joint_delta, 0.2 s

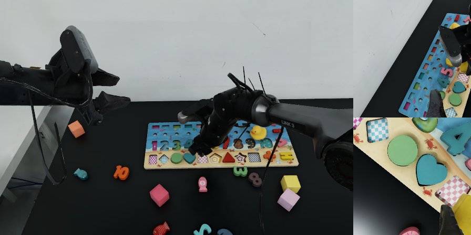R joints 31 133 -101 4 46 -10, 437 -23 71, 19 17 -97, 61 -79 -2, 32. L joints 4 89 -70 -61 54 102, 395 159 327, 48 -69 -55, -88 -41 -25, 49. Camera 26 40 642, 68 2 -73, -3 -100 -5

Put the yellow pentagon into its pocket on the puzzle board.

R460492559564424325468 L500500500500500500501
